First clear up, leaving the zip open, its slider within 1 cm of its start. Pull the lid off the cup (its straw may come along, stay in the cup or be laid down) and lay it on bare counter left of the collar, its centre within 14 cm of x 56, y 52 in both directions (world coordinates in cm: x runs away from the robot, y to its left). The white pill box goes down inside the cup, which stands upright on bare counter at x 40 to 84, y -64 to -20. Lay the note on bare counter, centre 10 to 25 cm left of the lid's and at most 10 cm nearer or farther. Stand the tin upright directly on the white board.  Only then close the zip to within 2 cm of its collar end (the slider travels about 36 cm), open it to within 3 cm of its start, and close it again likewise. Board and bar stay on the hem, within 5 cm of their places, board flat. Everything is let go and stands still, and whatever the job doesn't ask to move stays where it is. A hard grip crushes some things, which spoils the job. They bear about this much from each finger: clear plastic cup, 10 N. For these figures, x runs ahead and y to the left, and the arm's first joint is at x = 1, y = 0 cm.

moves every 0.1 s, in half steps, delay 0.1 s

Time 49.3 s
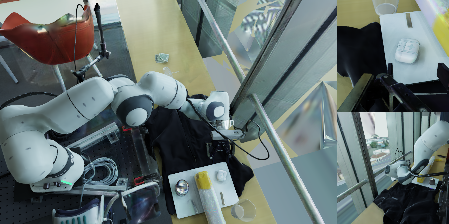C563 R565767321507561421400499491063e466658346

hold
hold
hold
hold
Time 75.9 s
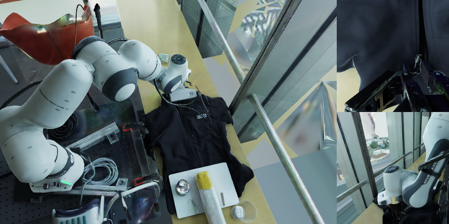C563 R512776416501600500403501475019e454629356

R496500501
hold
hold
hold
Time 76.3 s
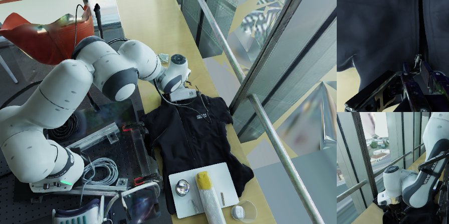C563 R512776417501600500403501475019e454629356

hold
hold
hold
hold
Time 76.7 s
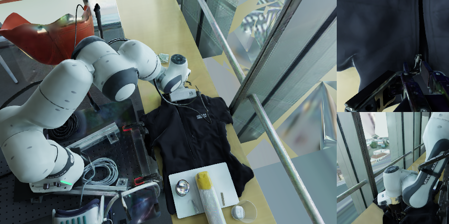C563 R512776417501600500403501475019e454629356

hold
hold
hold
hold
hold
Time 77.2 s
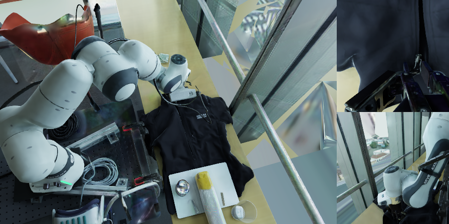C563 R512776417500600500403501475019e454629356

hold
hold
hold
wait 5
R502498500500500500514
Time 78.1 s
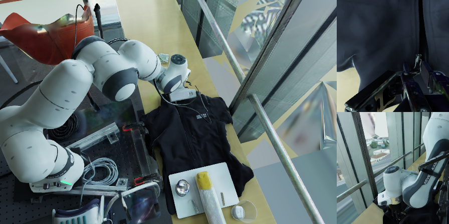C563 R511776417500600500403500475019e454629356

R502498500500500500509
R502498500500500500509
R504496501
R511494502
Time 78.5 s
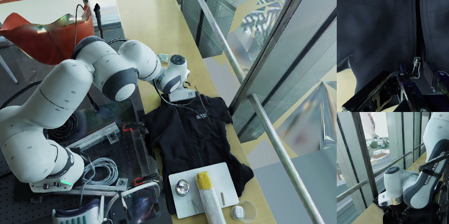C563 R510777416500600500403500475028e454629356

R509494503
R509494503
R509494505
R509494505
R509494503
R507496503
R505492503
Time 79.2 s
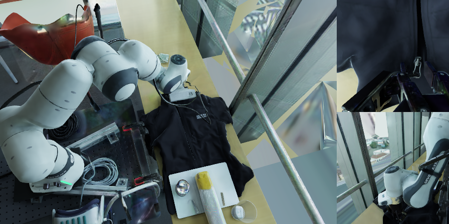C563 R511776416500600500403500475028e454629356

R502488502
R502468502
R500448500
R496412499
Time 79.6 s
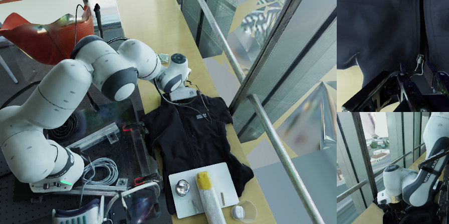C563 R512774417501600501403501475028e454627356

R491382495
R486364492
R477362486
R469394483497498505500
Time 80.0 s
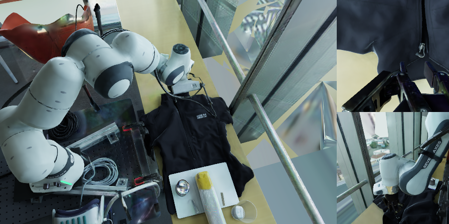C563 R516758419503600502403503475028e451619353

R466426482497498507500
R464464482497498507500
R469490483497500507500
R471504487497500507500
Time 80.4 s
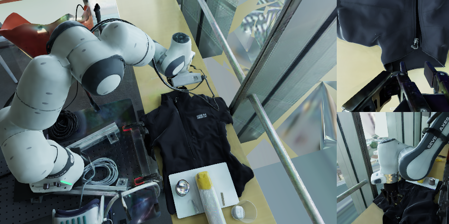C563 R515745418503600501403503475028e448610349

R474506490497500507500
R476506492499500506500
R479504494
R481502495
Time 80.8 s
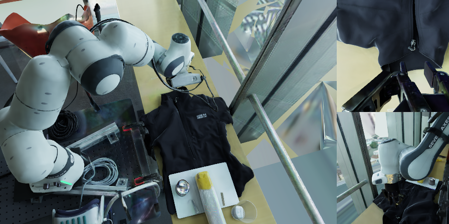C563 R514746417502600500403502475028e447609349

R485500497
R492496499
R496496501
hold
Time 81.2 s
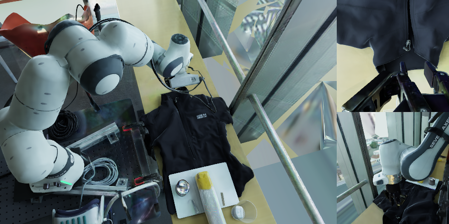C563 R512746417500600500403500475028e447609349

hold
hold
hold
hold
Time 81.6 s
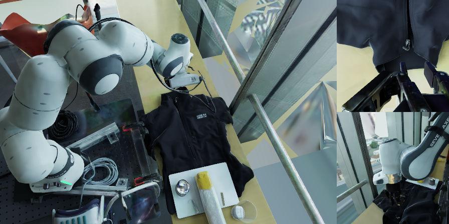C563 R511746417500600500403500475028e447608349

hold
hold
hold
hold
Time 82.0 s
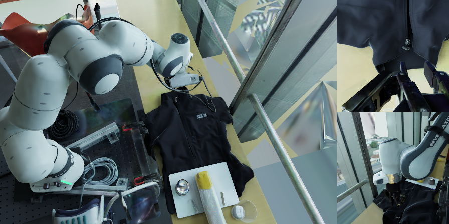C563 R511746416500600500403500475028e447608349

hold
hold
hold
hold
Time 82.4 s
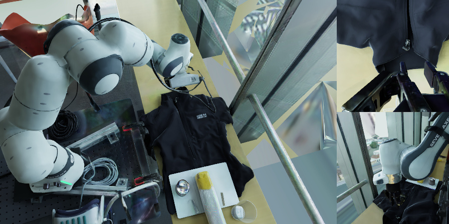C563 R511746417500600500403500475028e447608349

hold
hold
hold
hold
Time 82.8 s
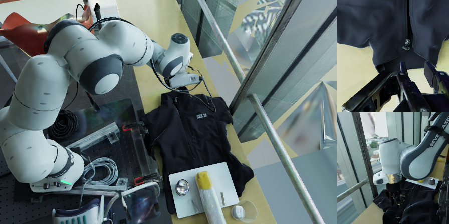C563 R511746417500600500403500475028e447608349

done
